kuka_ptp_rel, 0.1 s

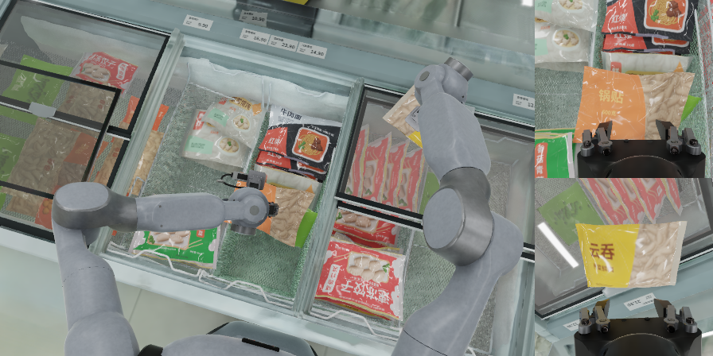R joints -131 -81 51 45 11 24 -41, 789 -296 208, 47 -25 -85, 49 87 1, 64. L joints -2 -53 67 -96 -129 14 -63, 484 104 -46, 32 -2 -95, 3 -100 3, 63. Camera 101 -14 1254, 34 9 -94, 25 -97 0

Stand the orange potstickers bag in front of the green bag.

R: GRIP(63.8)
L: PTP_REL {A1 0.82, A2 -2.18, A3 1.40, A4 3.44, A5 3.06, A6 1.08, A7 1.87}
L: GRIP(64.3)
